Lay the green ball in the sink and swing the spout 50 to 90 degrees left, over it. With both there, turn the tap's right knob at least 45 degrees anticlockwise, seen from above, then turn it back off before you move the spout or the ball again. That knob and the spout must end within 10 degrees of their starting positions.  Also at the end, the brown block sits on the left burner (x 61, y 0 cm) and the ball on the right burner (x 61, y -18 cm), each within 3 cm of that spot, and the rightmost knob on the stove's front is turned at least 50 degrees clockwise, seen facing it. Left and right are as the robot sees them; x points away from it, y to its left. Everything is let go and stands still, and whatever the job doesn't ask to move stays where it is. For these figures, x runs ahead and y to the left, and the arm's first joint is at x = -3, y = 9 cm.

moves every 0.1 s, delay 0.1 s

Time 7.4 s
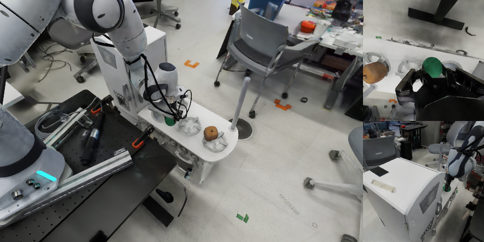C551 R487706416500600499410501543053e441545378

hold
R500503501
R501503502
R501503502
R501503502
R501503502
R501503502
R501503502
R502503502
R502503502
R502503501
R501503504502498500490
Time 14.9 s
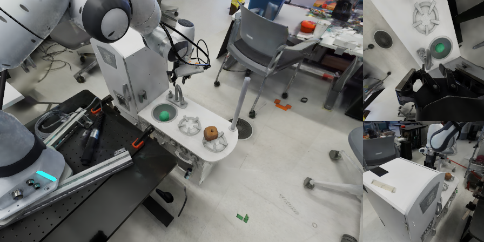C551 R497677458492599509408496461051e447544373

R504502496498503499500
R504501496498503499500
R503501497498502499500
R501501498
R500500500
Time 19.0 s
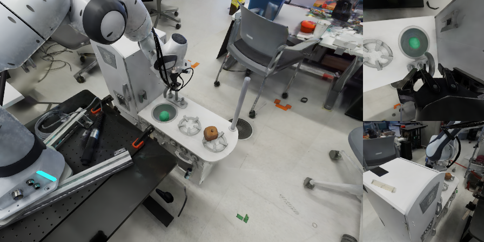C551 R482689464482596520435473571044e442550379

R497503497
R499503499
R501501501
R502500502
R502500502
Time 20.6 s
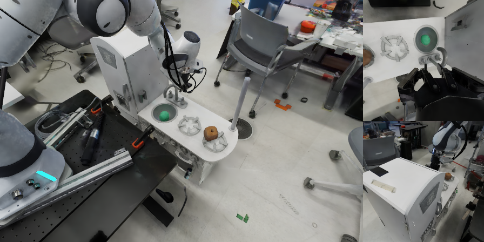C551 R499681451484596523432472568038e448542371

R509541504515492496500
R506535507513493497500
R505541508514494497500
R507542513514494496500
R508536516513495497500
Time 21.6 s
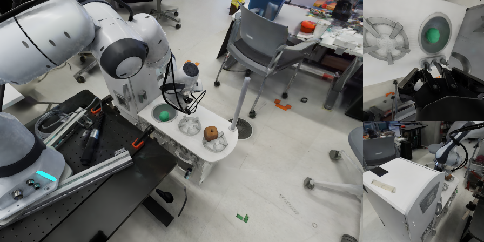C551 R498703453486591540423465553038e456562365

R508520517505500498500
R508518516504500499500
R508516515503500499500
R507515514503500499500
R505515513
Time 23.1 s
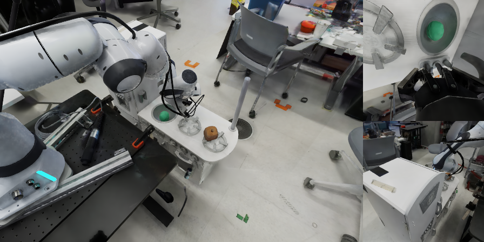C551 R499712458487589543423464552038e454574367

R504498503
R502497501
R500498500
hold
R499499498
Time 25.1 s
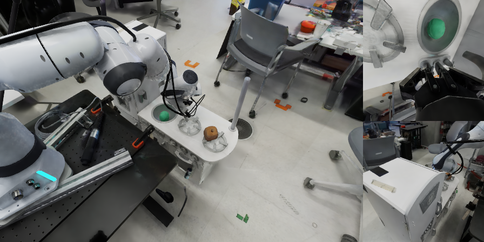C551 R499712459487589543422463551016e454576366

R500498500
R500498500
R500498500
R500498500
hold
hold
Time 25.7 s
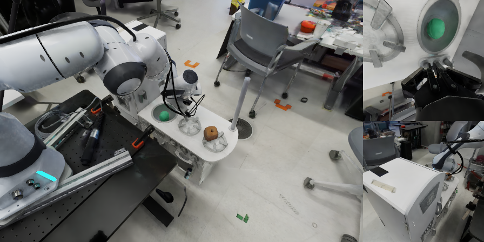C551 R499711459487589543422464551012e454575366

hold
hold
R501500499500496498500
R502500499501493496500
R504500498502486493500
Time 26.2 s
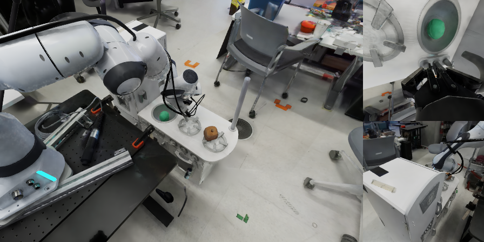C551 R499711459487589543420464549012e454575366

R505500497503481490500
R506501497503478489500
R507502497504476488500
R507503498504475488500
R507504499504475488500
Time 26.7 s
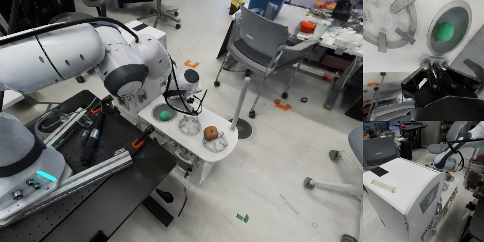C551 R501710458487589543406475523012e456575364

R506505499504475488500
R506506500504475488500
R507508501504476488500
R507508502504476488500
R508509503505476488500
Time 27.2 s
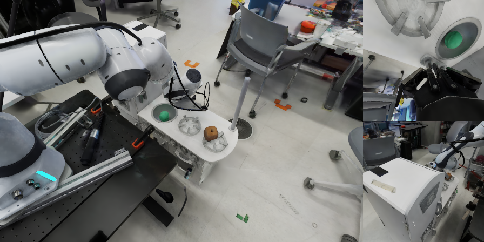C551 R503709457487590542401490491012e457575361

R510509504505475488500
R511509504505476487500e494519501
R513509505505476487500e493520503
R511509506504480489500
R510509506503484491500
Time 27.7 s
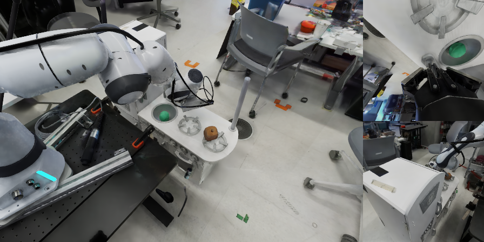C551 R504709457486589543409505460012e458576360

R509510506502490494500
R508510506502495496500
R507510506501498497500
R506510506
R505509506
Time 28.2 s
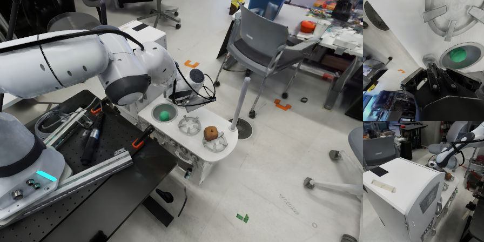C551 R505709457486589543413509452012e458577360

R505509506
R507507506
R510504505
R509501504
R510497504
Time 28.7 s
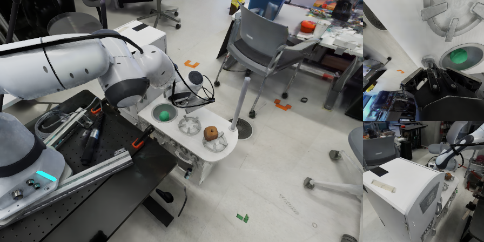C551 R504713457486589543413510452013e456580361

R510494502
R509493501
R505494500
R501497499
R499498498
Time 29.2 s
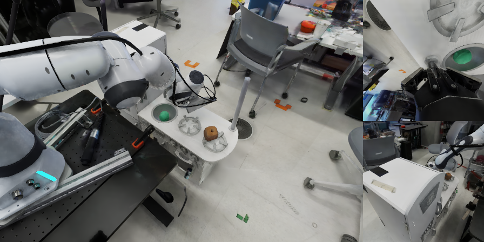C551 R507712459488589544413512453013e456582361

R498499498
R498499498
R498499498
R498499498
R498498498
R498498498
R498498498
R498498498
R499498498
R499499499
hold
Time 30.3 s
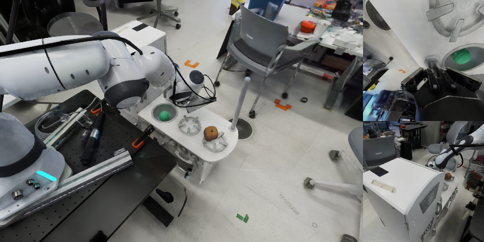C551 R506712458488589543413511452013e456581361

hold
R499500500500503502500
R499500500499507504500
R497499500498514507500
R495498500497519509500
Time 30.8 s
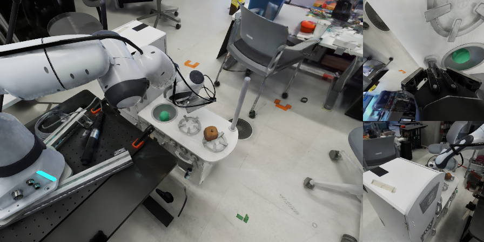C551 R506711458487589543411508456013e456580361

R494498500497523511500
R494498500497524511500
R495499500496525511500
R496499501496526510500
R496500502496526510500
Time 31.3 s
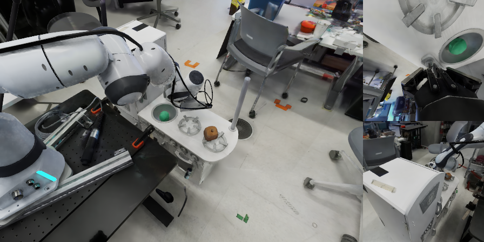C551 R503711457485589543402492482013e457578362

R496500502496527510500
R496500502495527510500e491492515
R497501502495526510500e490492516
R497500503495526510500
R497500504496526510500
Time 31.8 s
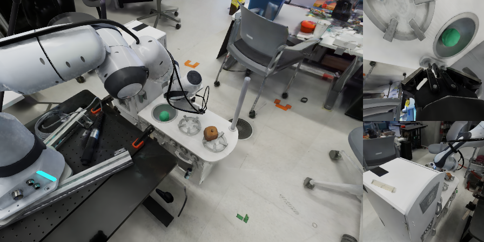C551 R501711457485589543404477513013e455575364

R496500504496526510500
R497500504496526510500
R497500504495526510500
R497500505495526509500
R497500505496523508500
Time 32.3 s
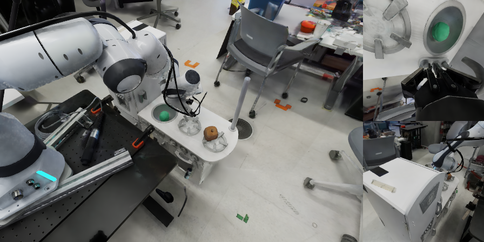C551 R499711458484589543416465542013e453574367

R498500505497519506500
R500500504498513503500
R502501503499509501500
R502501503499506500500
R502501503499504499500
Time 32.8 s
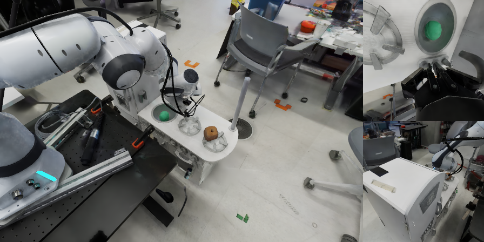C551 R498710458485589543425461554013e452573369

R502501503500503499500
R502501504500503499500
R502500504500503498500
R501500503
R501500502500501499522
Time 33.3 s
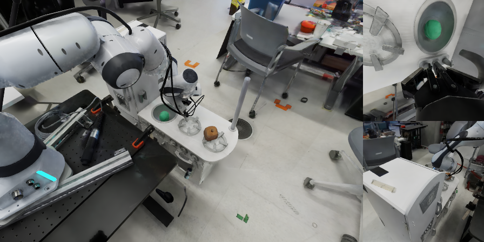C551 R498710459487589543426462556013e452573369

R500501501500500500522
R501500499500500500519
R502500499500500500511
hold
hold
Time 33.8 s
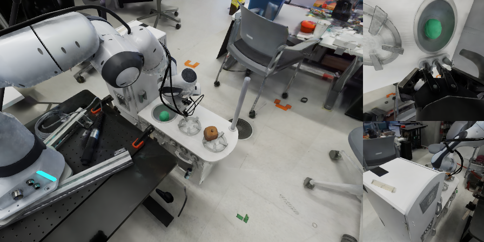C551 R499711459488590543426463556035e452571370

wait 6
R501488495
R503477489
R502456483
R499438479
R490426483
R480421487498498501500
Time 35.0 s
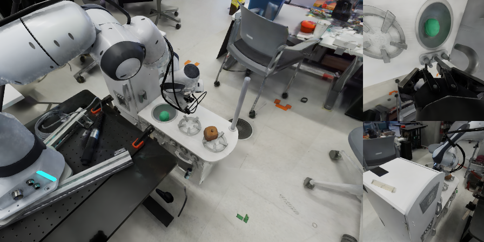C551 R502698457488589544428462558035e453560368

R469431493494498502506
R460442498490499503506
R457463501486501505507
R460479503485501505500
R467491503486501504500
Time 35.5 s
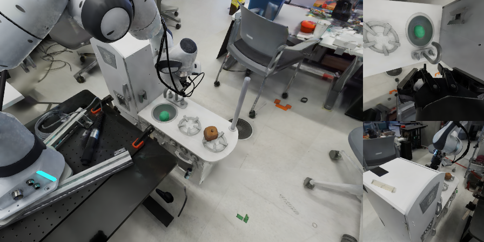C551 R492677460485592537430464562044e448540371

R476498501488501503500
R484501498490500502500
R489501498491500502500
R492501499492500502500
R493500502493500502500
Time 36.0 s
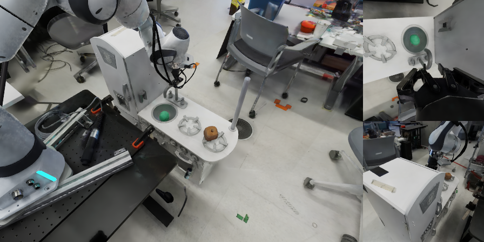C551 R485676461483595527433469567044e440537376

R493500504494499501500
R493501505494499501500
R493501504494499501500
R496502503495499501500
R499503502496498500500
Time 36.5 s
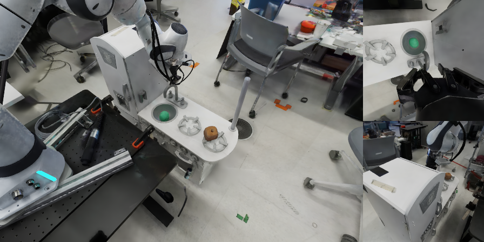C551 R482675463481596522434471570044e438537378

R501504500497498500500
R501504499498498500500
R501505499
R500505500
R501504501
